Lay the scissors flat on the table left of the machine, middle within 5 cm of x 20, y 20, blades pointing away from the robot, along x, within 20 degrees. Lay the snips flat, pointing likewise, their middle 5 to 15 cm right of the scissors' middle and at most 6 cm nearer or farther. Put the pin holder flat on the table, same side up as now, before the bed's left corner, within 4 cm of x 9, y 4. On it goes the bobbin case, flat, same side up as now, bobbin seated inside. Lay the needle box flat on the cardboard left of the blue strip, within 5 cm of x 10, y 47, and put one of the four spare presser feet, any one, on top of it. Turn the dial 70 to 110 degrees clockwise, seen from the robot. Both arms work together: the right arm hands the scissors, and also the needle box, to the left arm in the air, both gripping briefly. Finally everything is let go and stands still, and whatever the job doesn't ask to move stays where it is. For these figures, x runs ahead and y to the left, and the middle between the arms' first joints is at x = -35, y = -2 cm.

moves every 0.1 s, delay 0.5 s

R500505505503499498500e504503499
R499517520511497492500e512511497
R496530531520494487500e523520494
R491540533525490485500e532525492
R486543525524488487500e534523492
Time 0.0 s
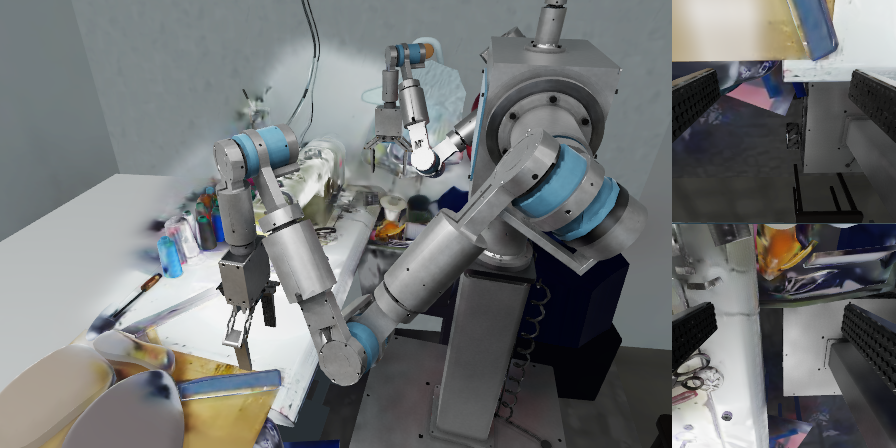C531 R541655571503600497595496470093e561623530 L465651388501600502529498596092e502620357

R485540514519488491500e530519494
R489528506512491495500e521512496
R495510504504496499500e507504499
R498501503
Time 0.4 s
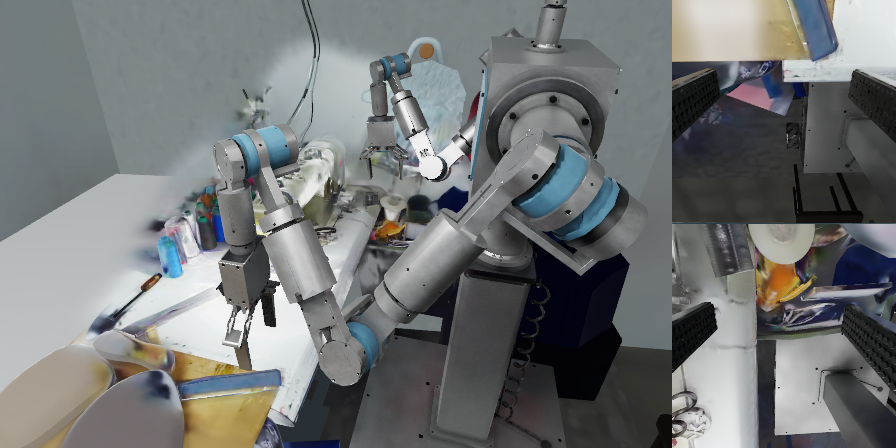C531 R540664579516597517596489475093e567627528 L465651388501600502529498596092e502620357

R498499503
R498499503
R498498502
R498498502
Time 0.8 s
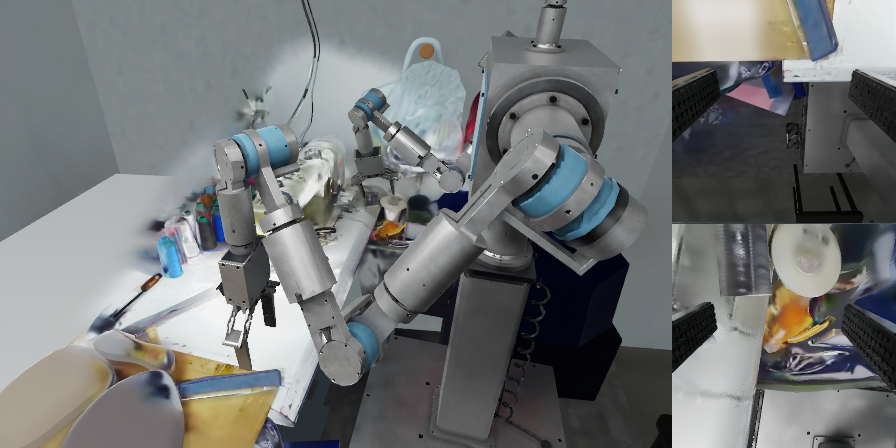C531 R536679584523588541597481486093e578635525 L465651388501600502529498596092e502620357

R499499502
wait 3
R499503506502499501500e505503501
R496509520507497504500e517510503
R493513532511494508500e531516506
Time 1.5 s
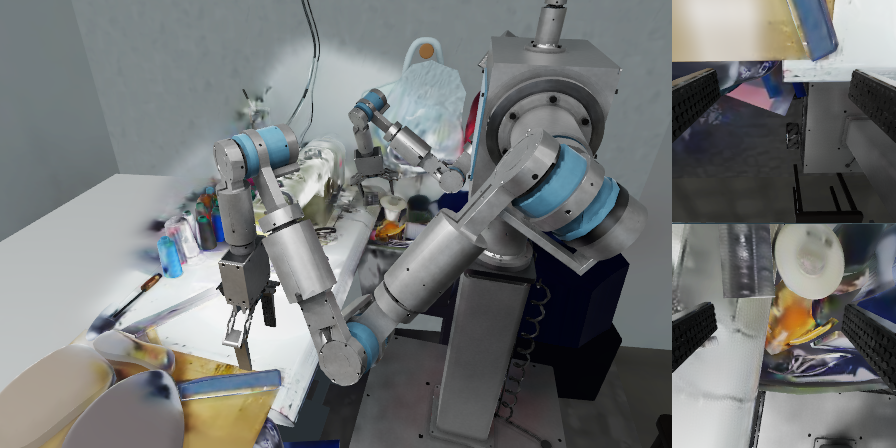C531 R535679584522588541597482486093e579635526 L465651388501600502529498596092e502620357

R491513535512492510500e540518507
R491509528510492509500e538515506
R493505516506494506500e525509504
R498503506503497503500e512504502
hold
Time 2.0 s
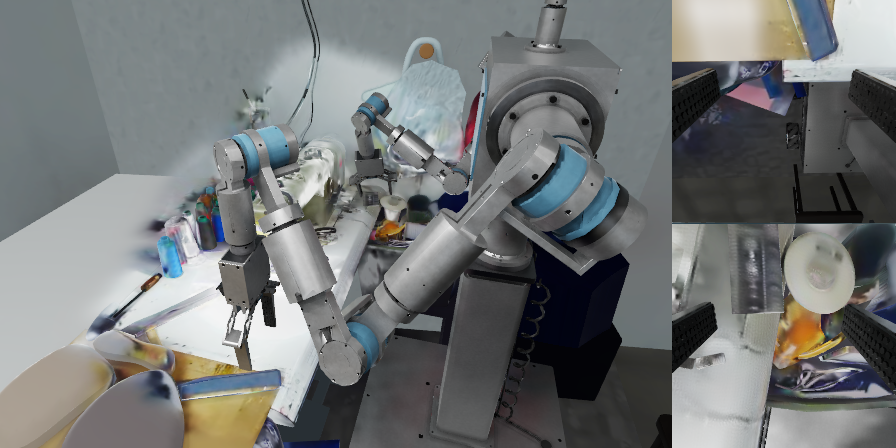C531 R533682592514585551599490489093e585638527 L465651388501600502529498596092e502620357

hold
hold
hold
R500503504500501500492
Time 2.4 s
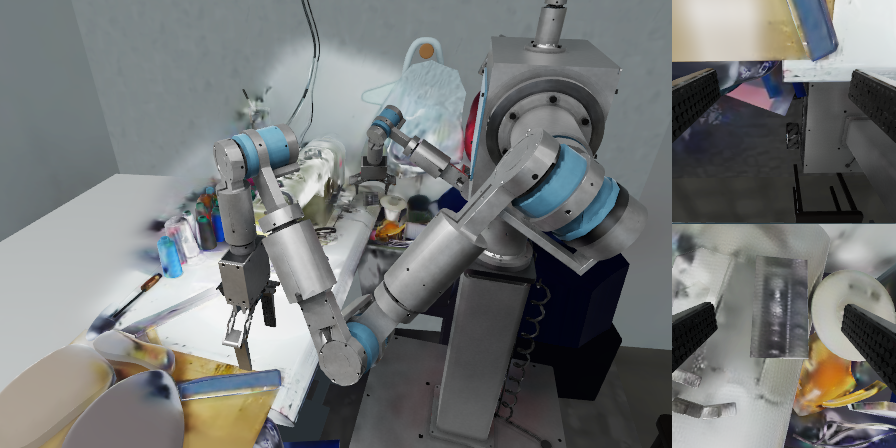C531 R530684600502580560600500497093e596642529 L465651388501600502529498596092e502620357

R500507509499501500492
R500509510499501500485
R500509510500501500490
R500510507500501500491e502502512
R500511505e503502511
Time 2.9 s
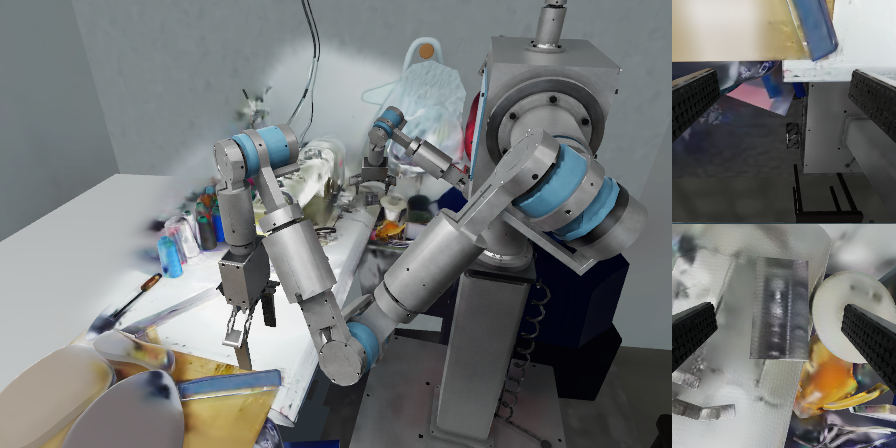C531 R530685601502580560600500497091e597643529 L465651388501600502529498596092e502620357

R500506502500500499460
R500502500500500499460
R500500501500500500460
R501500501500500500460
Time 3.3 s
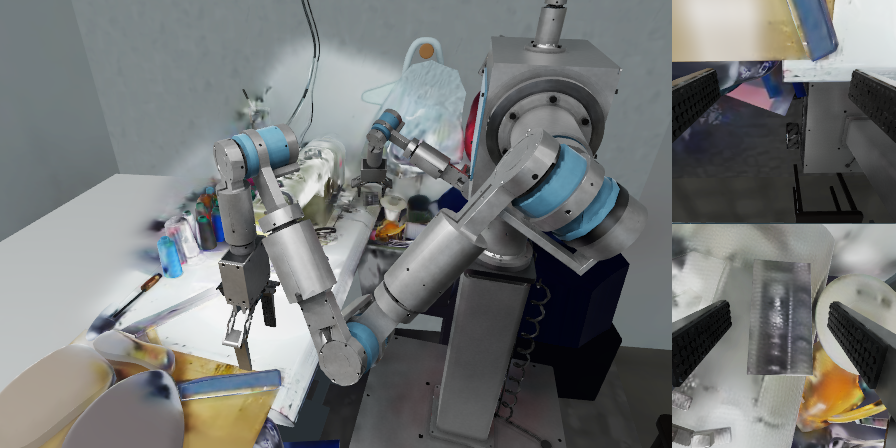C531 R530688604503580559600501495075e597643531 L465651388501600502529498596092e502620357

R500500500500500500460
R500500500500500500460
R500494500
R500488499
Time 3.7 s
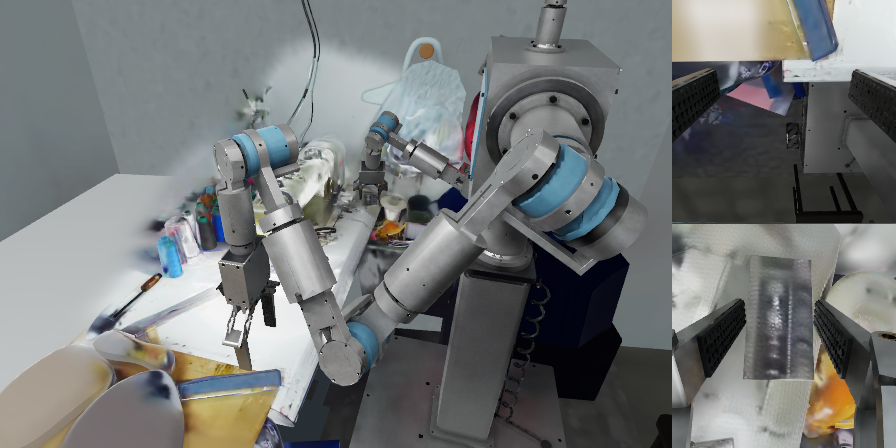C531 R529690605502581559600501495055e597643533 L465651388501600502529498596092e502620357

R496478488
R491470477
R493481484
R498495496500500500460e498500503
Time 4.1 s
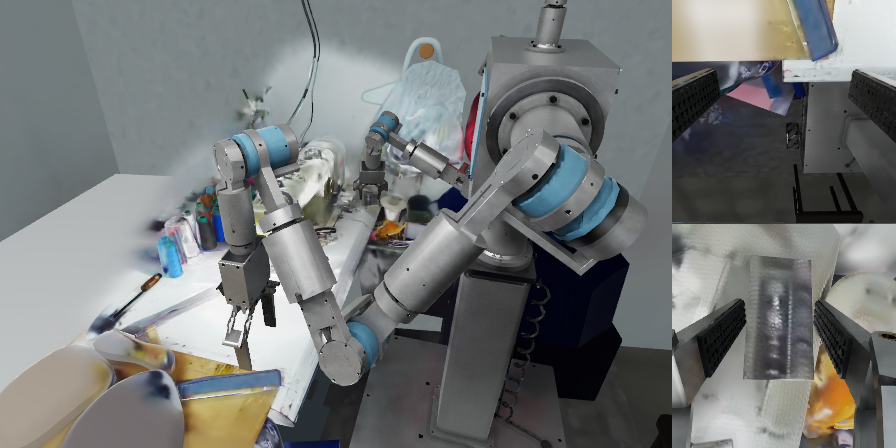C531 R530690605503581559600500495055e596643533 L465651388501600502529498596092e502620357

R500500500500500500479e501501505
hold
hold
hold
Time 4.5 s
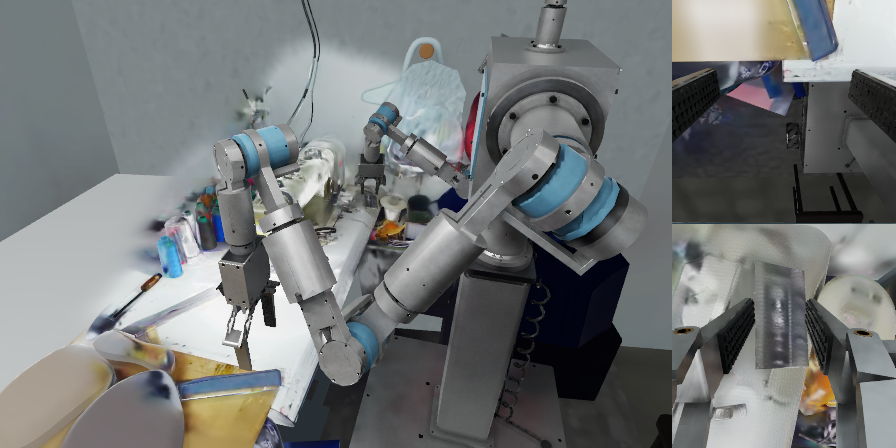C531 R528681600503581559600500495031e593642532 L465651388501600502529498596092e502620357

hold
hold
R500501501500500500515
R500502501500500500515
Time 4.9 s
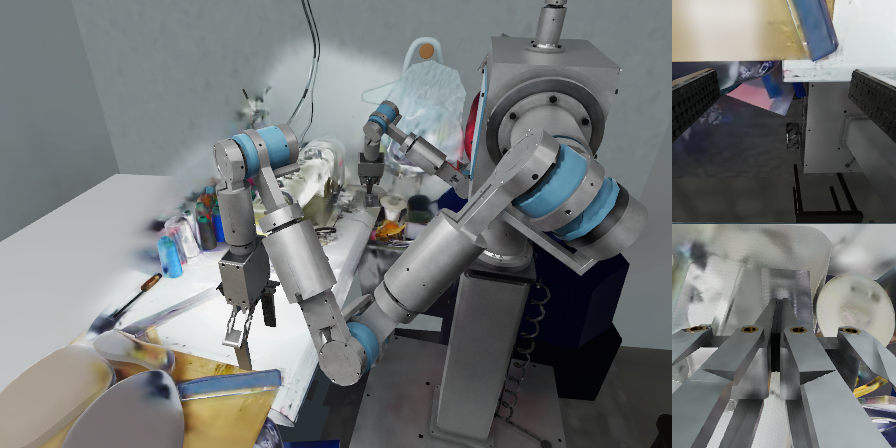C531 R528681599503581559600500495000e592642532 L465651388501600502529498596092e502620357

R501502501500500500513
R500502502
R500502502e504502508
R501502501500499501500e505503508
R501502501
R501502501500500500517
R500502502500500500517
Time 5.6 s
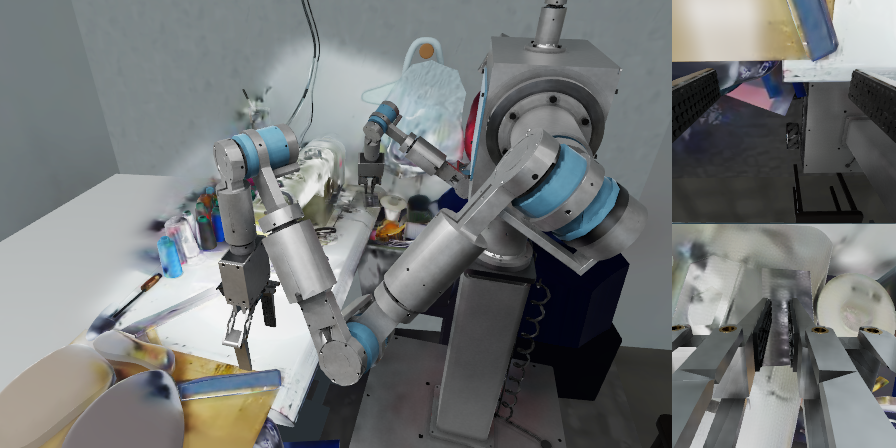C531 R528681600503581559600500495013e593642533 L465651388501600502529498596092e502620357

R500502502500499500511
R500502501
R500502501
R501502501
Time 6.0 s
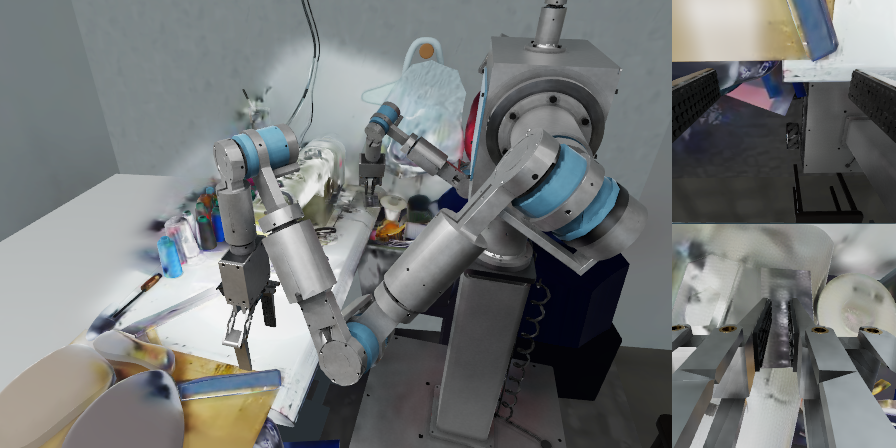C531 R528682600502581559600501495019e594643535 L465651388501600502529498596092e502620357

R501502501
R500502502500500501516
R500502502500500501516
R501503501500500500510
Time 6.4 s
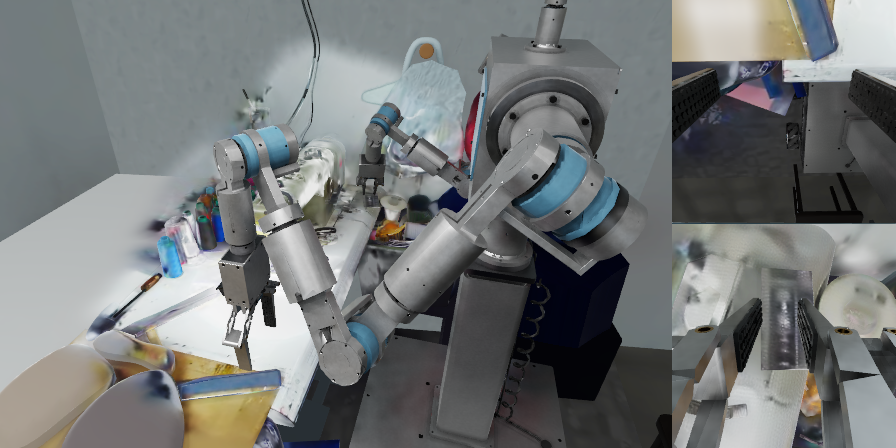C531 R528683601502581559600501496029e595643535 L465651388501600502529498596092e502620357

R501502501
R500502502501499501500
R500502502
R501502501
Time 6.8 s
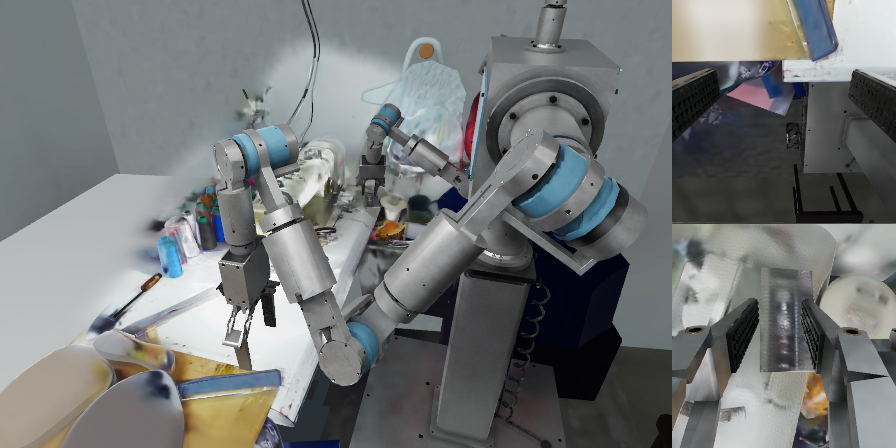C531 R528684601501581559600501496043e596643535 L465651388501600502529498596092e502620357

R500502501500500500516
R500502501500500500516
R501502501500500500511
R501503502
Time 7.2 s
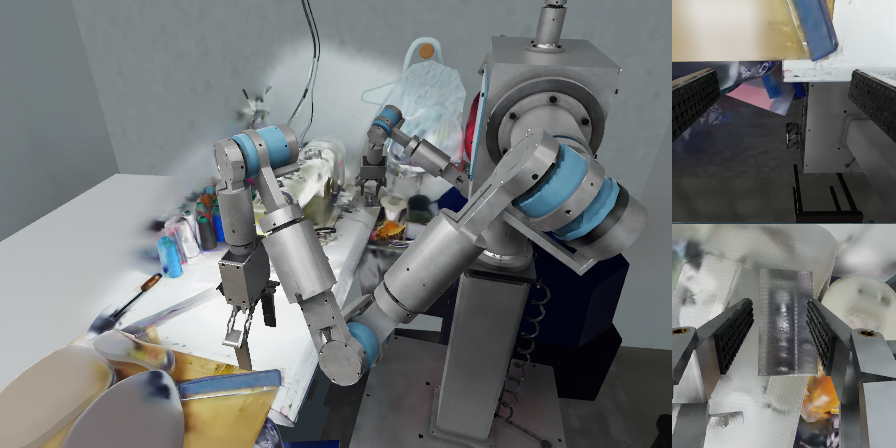C531 R529684602500580560600502497044e597644535 L465651388501600502529498596092e502620357

R500503502
R500502501500499501500
R500502501
R501502501500500500514
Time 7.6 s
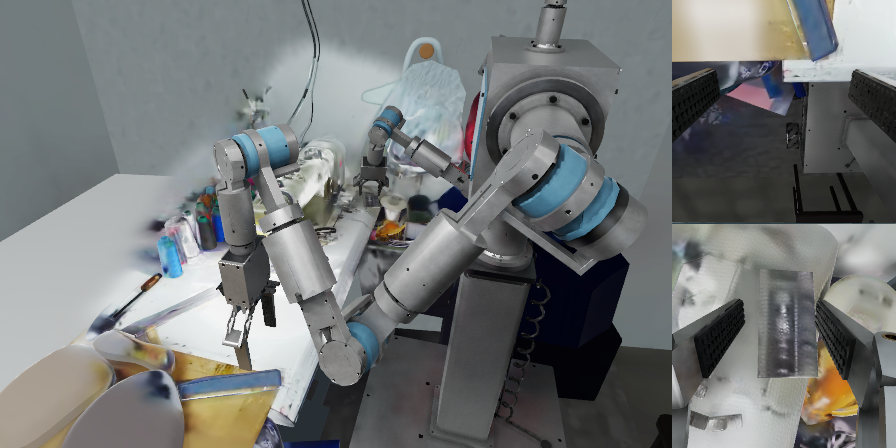C531 R529685602500580560600503497058e598644535 L465651388501600502529498596092e502620357

R501502501500500500514
R500502501500499500510
R500502501
R500502502
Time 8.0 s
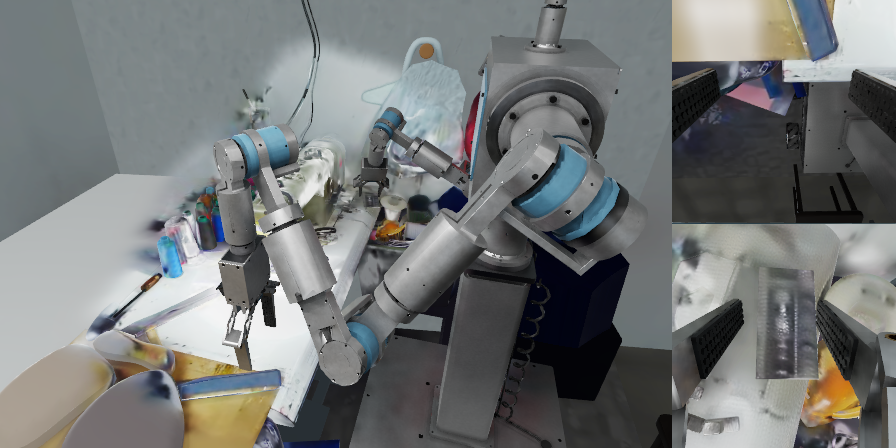C531 R529686603499580560600503498059e599644535 L465651388501600502529498596092e502620357

R500503502
R501502501
R501502500
R500502500
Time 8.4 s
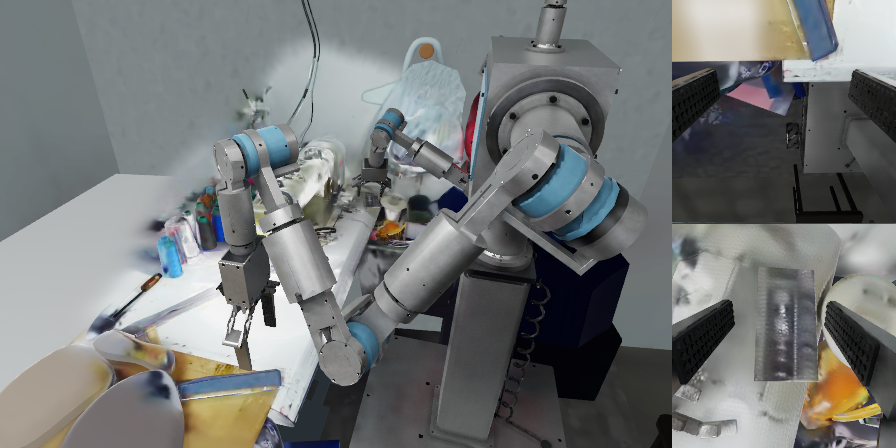C531 R529687603498580560600503498072e600644536 L465651388501600502529498596092e502620357

R500502500
R500503500
R500503500
hold
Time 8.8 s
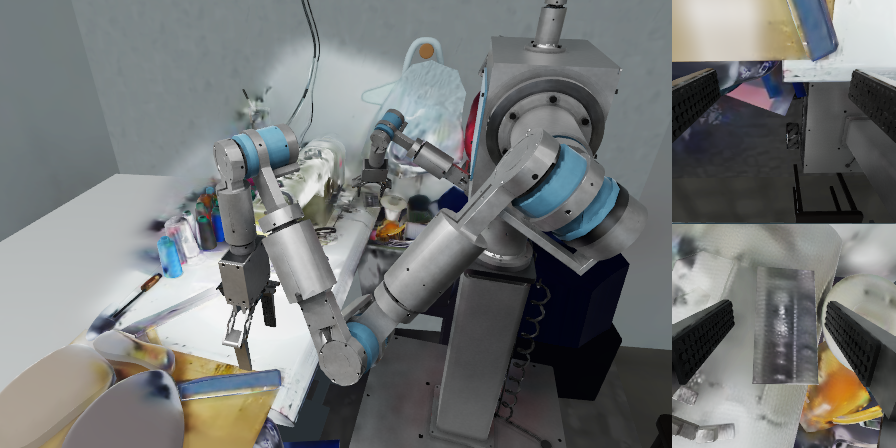C531 R529688604498580560600503499072e600644536 L465651388501600502529498596092e502620357

R500502501
R500503501
R500503500
R500502500
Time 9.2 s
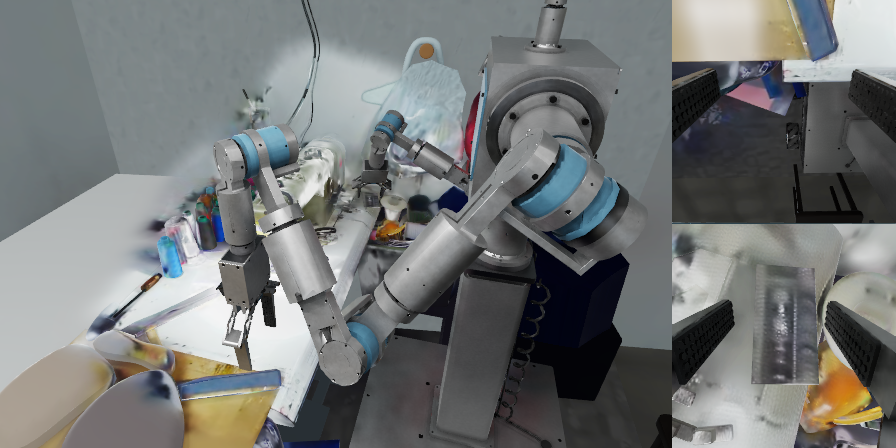C531 R529688604498580560600503499072e601644536 L465651388501600502529498596092e502620357

R500502500
R500502500
R500502500
R500503500
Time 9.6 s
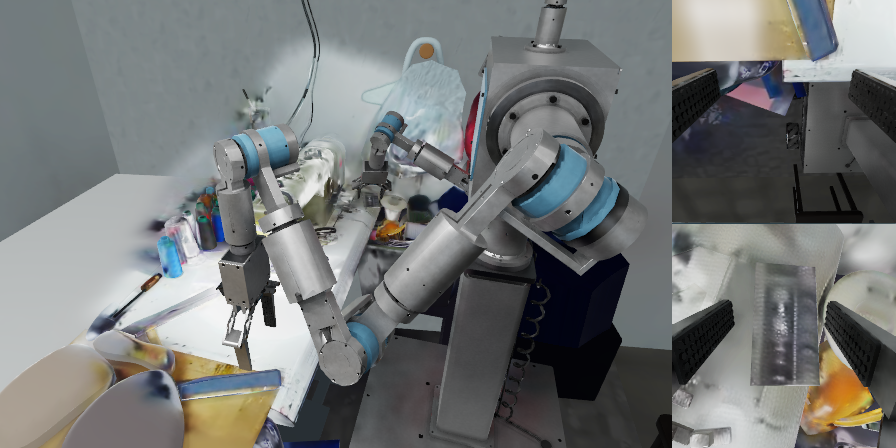C531 R529689604498580560600503499072e601645536 L465651388501600502529498596092e502620357

R500503500
R500502500
R500502500
R500502500
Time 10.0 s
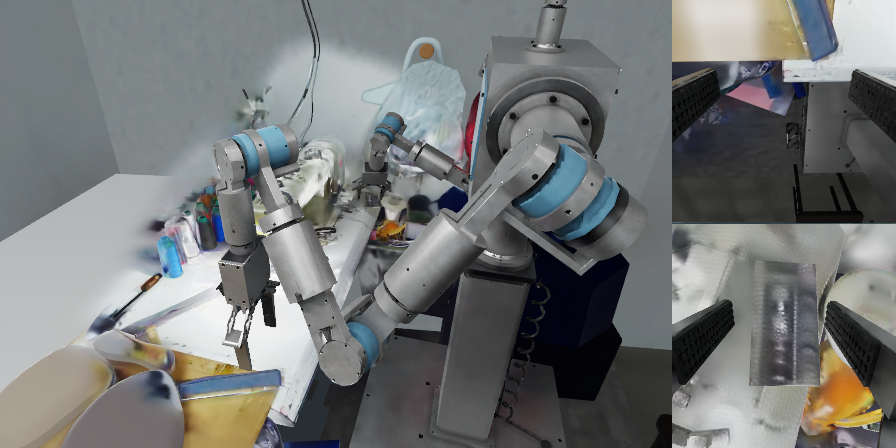C531 R529690604498580560600503499072e601645536 L465651388501600502529498596092e502620357

R499502500
R499503500
R500500500
R500500500
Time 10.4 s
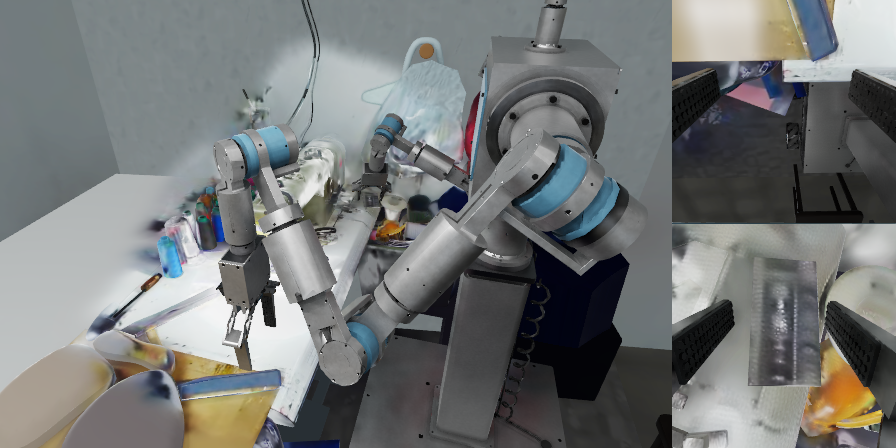C531 R529691604498580560600503499072e602645536 L465651388501600502529498596092e502620357

R500502500
R500500499
R500499499
R501499499
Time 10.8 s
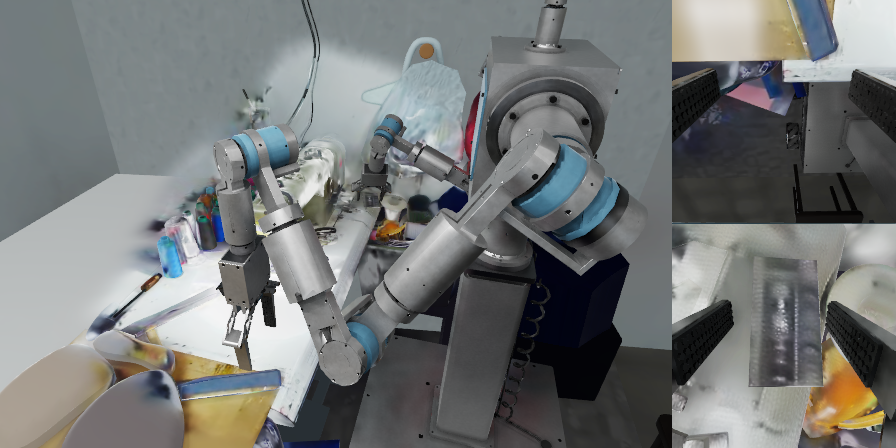C531 R529691604498580560600504498073e602645536 L465651388501600502529498596092e502620357

hold
hold
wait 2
R501499500500500503500
R501499500500499506500
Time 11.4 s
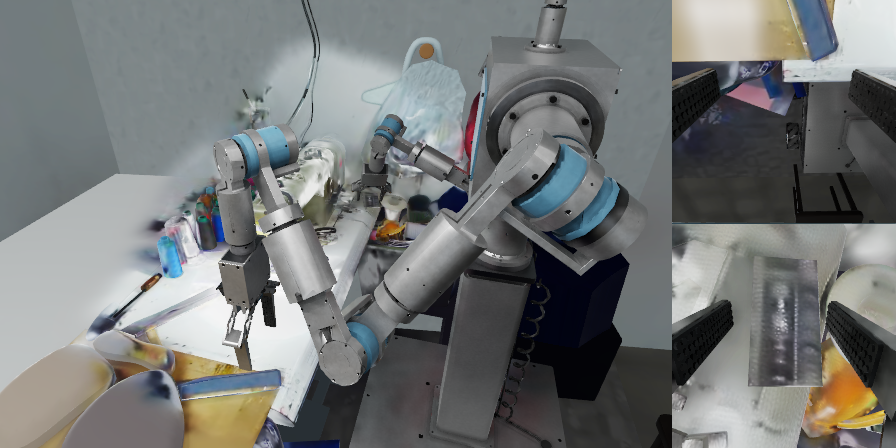C531 R529691604498580560600504498073e603645535 L465651388501600502529498596092e502620357

R501500500500499504460
R501500500500500501460
R500499500500500500460
R501500500500500500460
R501500500500500500460
R500500500500500500460
R500494500
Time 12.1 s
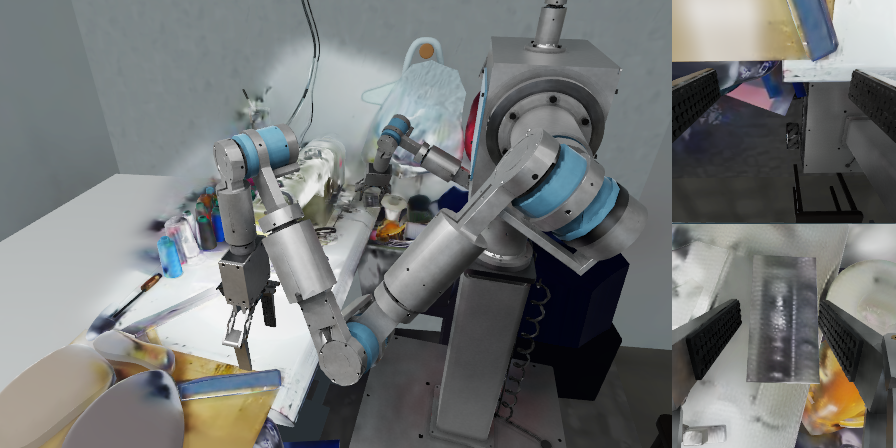C531 R529691603493580560600509500059e606645535 L465651388501600502529498596092e502620357

R500488499
R493478489
R486470479
R490482486
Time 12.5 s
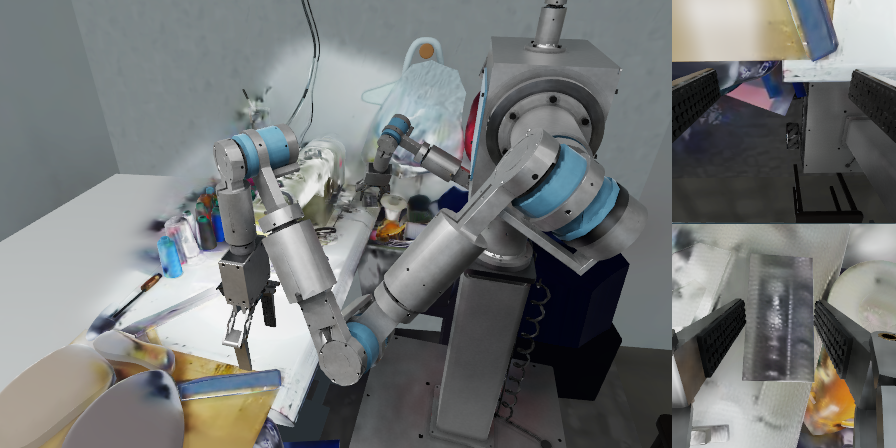C531 R529691603493580560600510500055e606645535 L465651388501600502529498596092e502620357

R496494496
hold
hold
hold
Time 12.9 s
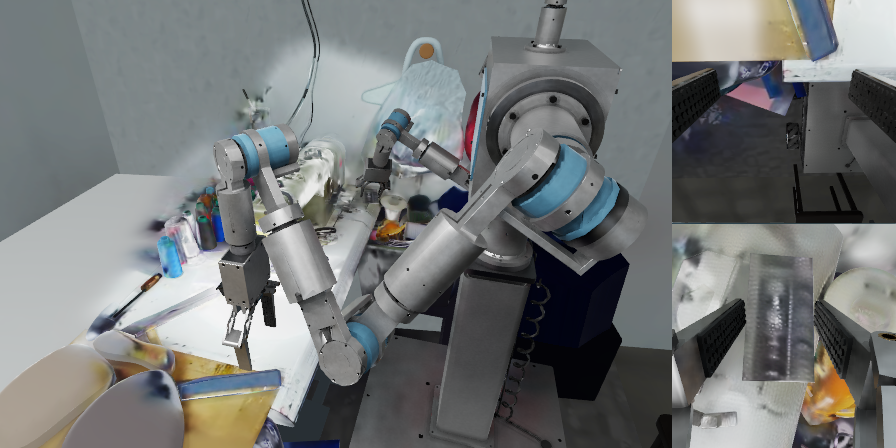C531 R527683599494580560600508499055e603645534 L465651388501600502529498596092e502620357

R491501485499495500490e501500496
R470503444496480499490e505500486
R452503398494465499490e509499477
R451500369493458499490e511498472
R465496374494461500490e510497475
R481494413496474501490e508498483
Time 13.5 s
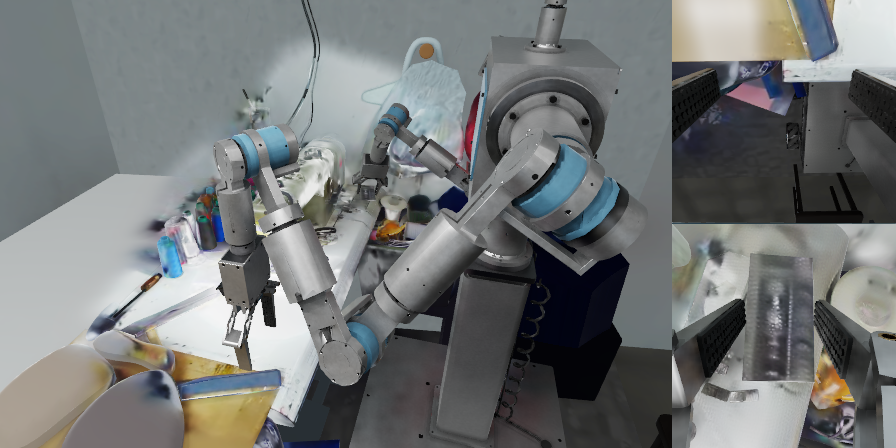C531 R525681597492580560600509501055e600644532 L465651388501600502529498596092e502620357

R494497464498490500490e503499493
R499499493
hold
hold
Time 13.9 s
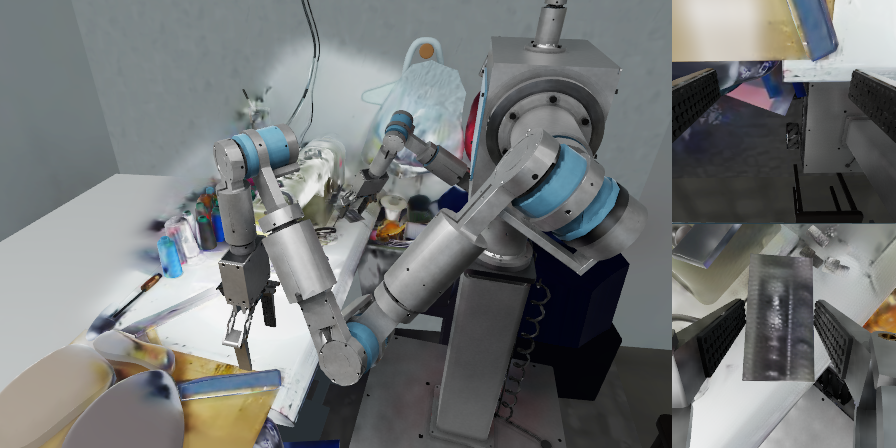C531 R508682554468585542587509548055e603643524 L465651388501600502529498596092e502620357

hold
R490499482500493501490e498500499
R468496437501476501490e489497495
R453492387502459502490e478494491
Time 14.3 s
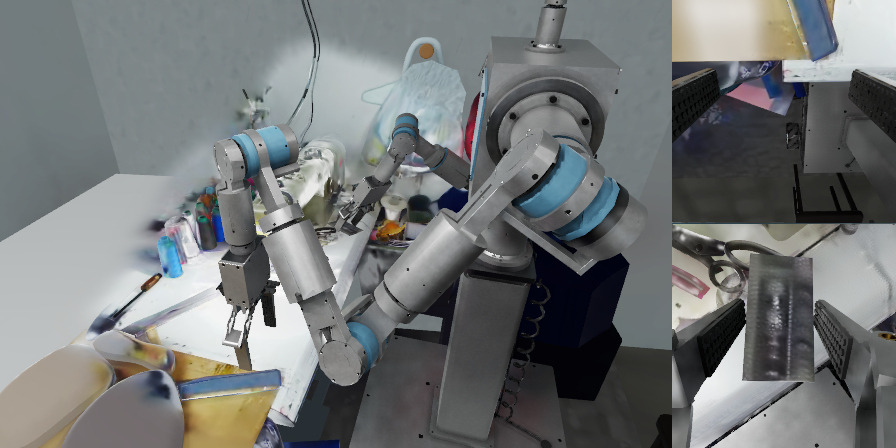C531 R505681538461585535578510561055e603643520 L465651388501600502529498596092e502620357

R455488356504450504490e473492489
R472489355506449505490e473490489
R489493377507457505490e476491491
R498497424505474503490e484493494
R501499472502490501490e493497497
R500499495
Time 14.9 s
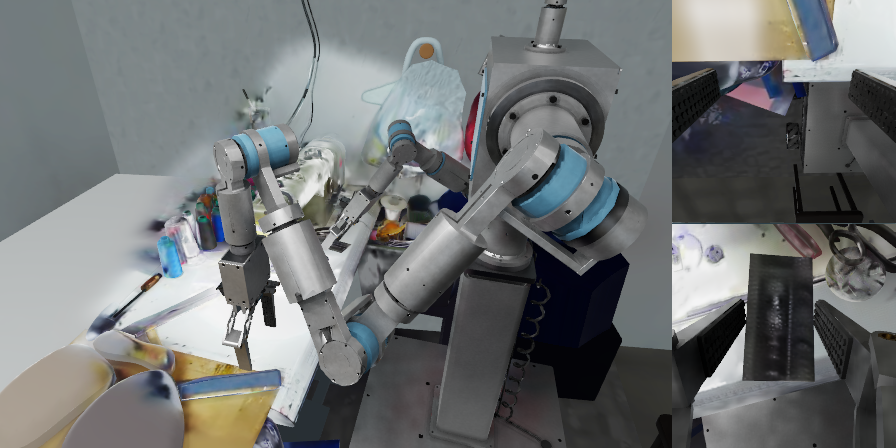C531 R489678496446583512535509593055e597641517 L465651388501600502529498596092e502620357

hold
hold
hold
L500504509500499499500e500501505
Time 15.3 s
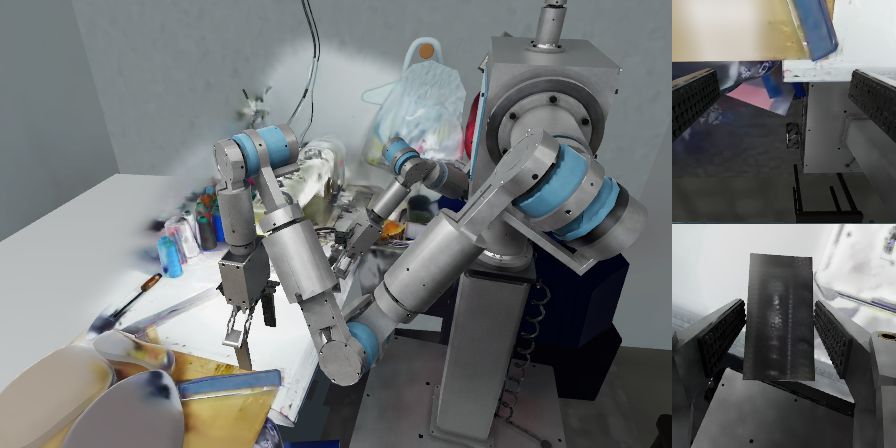C531 R487676462441581494493503600055e590638515 L465651388501600502529498596092e502620357

L500514532501495498500e501503518
L502525561501490496500e502505535
L506533585500487496500e504504550
L512536599499487497500e507501558
L517534603498487500500e511498562
L520528598498488503500e513494559
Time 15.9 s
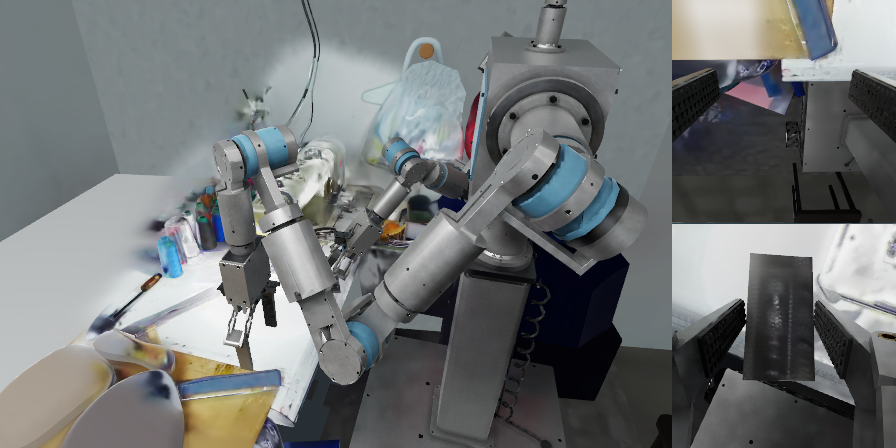C531 R487676461441580493492503600055e590638515 L465653391503600502527498596092e502620359

L520521588498491505500e514491553
L518513568499494505500e513491541
L510506539500496504500e508494523
L505501515e503498509
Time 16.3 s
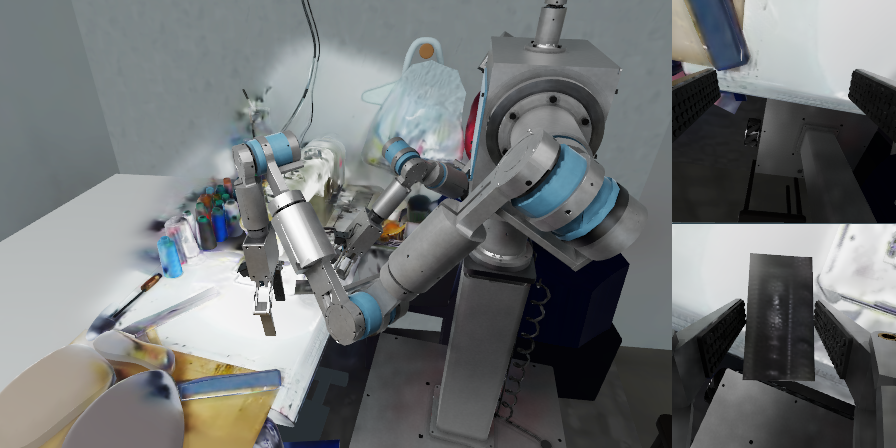C531 R487676461441580493492503600055e590638515 L470669433507600501503499600092e505621382

L501500502
hold
hold
hold
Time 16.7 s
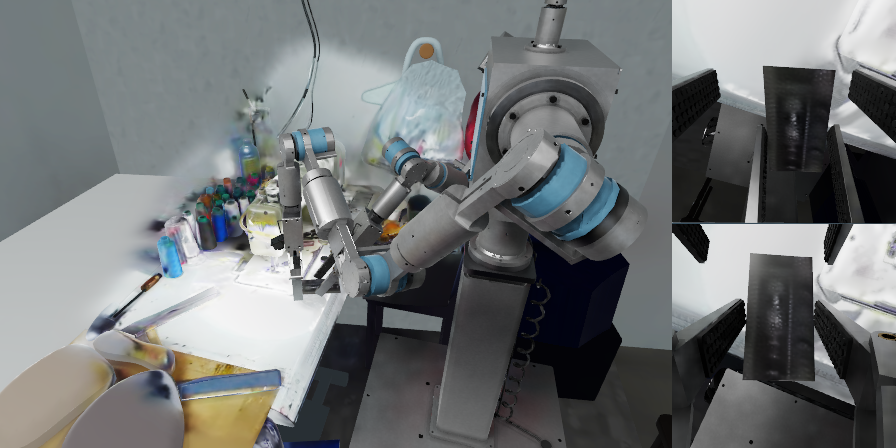C531 R487676461441580493492503600055e590638515 L477675462500600501493499600092e510619399

L502503499e502503498
L506506497501500502500e506510493
L507507496e508512491
L504505497e504507495
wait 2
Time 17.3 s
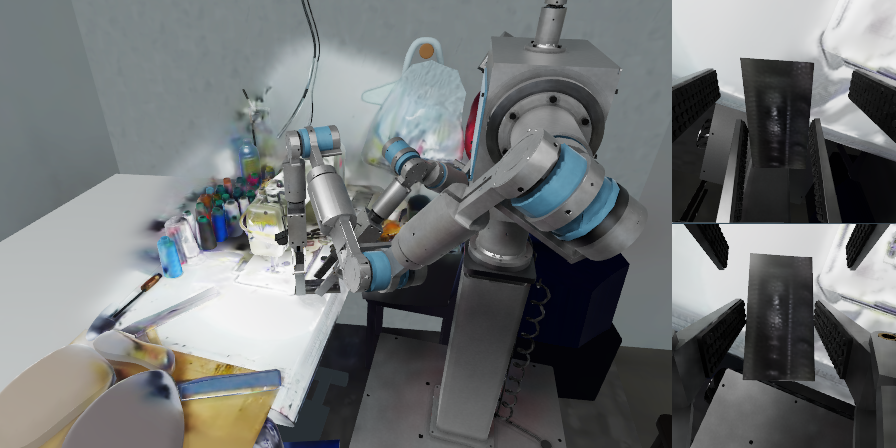C531 R487676461441580493492503600055e590638515 L477675463500600500493500600092e511618400

hold
hold
L500500500501500500460
L500500500501500500460
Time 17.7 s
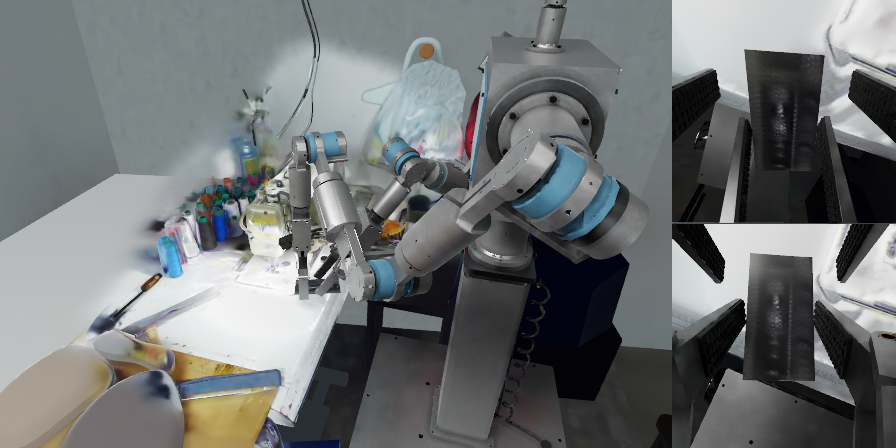C531 R487676461441580493492503600055e590638515 L479677461498600501492499600092e512621399

L500500499500500500460
L500500500500500500460
L500500500500500500460
L500500500500500500460
L500500500500500500460
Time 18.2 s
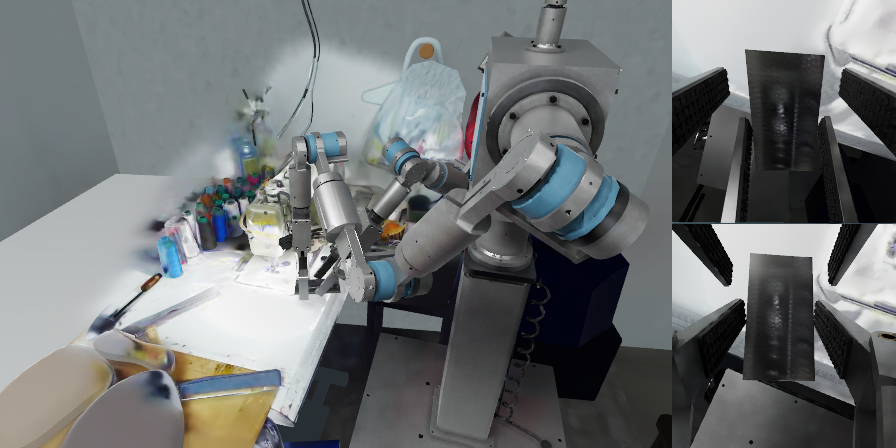C531 R487676461441580493492502600055e590638515 L479677461498600502492498600072e512621398

hold
hold
hold
hold
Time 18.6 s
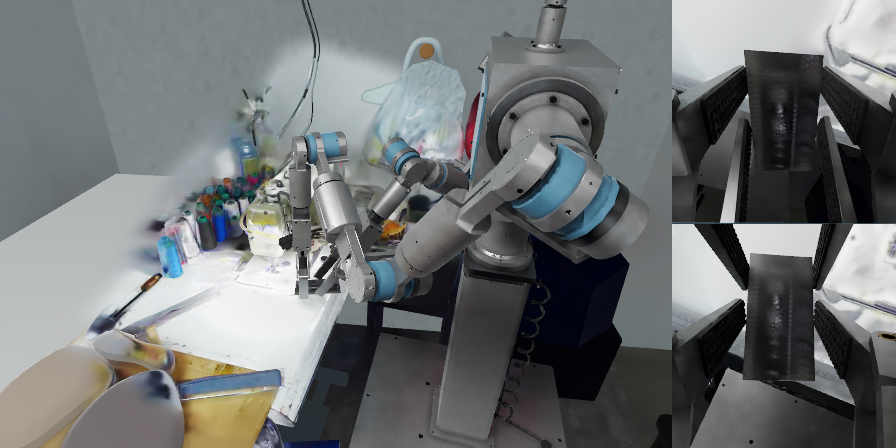C531 R487676461441580493492503600055e590638515 L479677461498600502493498600056e512621398

R500500500500500500518
R500500500500500500518
R502491501500500500516e487498508
R505481501500500500505e482496509
R506481507501500500513
R508486513500500500513
R505493509500500500509
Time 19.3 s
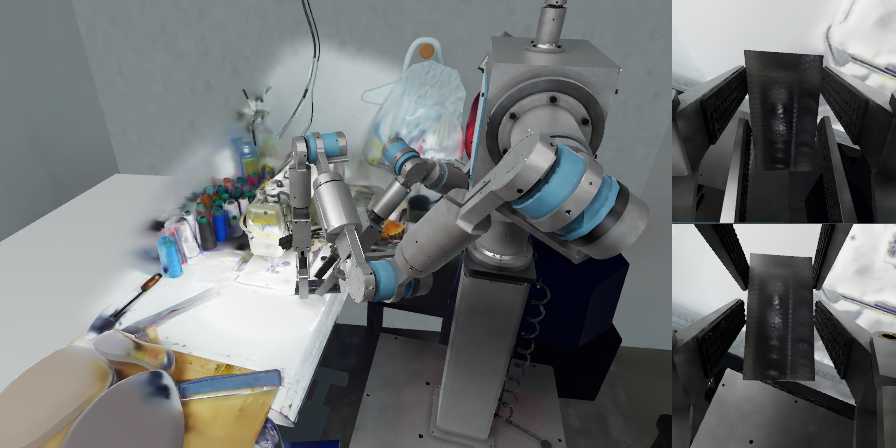C531 R487676461441580493492503600067e589638515 L479677461498600502492498600056e512621398

R501498502e494499506
Re494499505
hold
hold
